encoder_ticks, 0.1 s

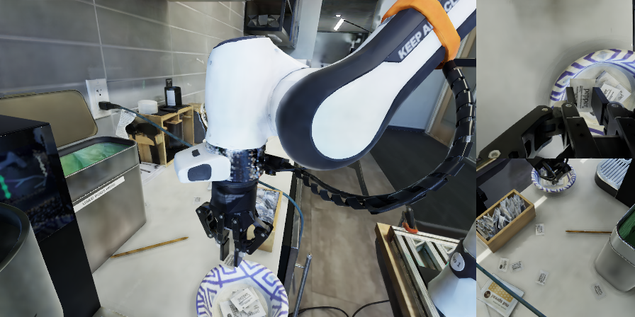R joints -7 5 27 -135 -1 139 -62, 472 177 76, -2 2 -100, -99 14 2, 24. Camera 377 469 400, 28 -87 -40, -94 -33 6
1972,2100,2352,511,2033,3630,1345,24

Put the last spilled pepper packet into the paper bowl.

1996,2084,2367,482,2016,3649,1420,0
